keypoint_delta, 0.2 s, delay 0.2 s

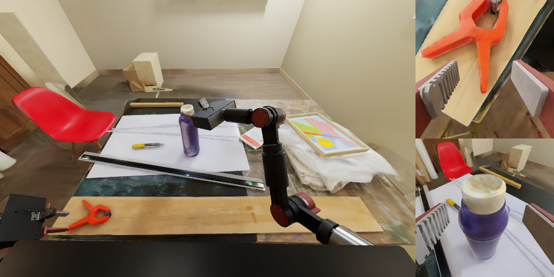R -51 351 476, -65 41 64, 70 -1 71, 70. L -515 573 129, 32 93 19, 53 -1 -85, 50. Base. Head 0 47. Camera 659, 0 73 68, 100 0 0

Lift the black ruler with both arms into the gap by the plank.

R518492492497500497503500503 L500499500497500505502500497 B500500500 E500499
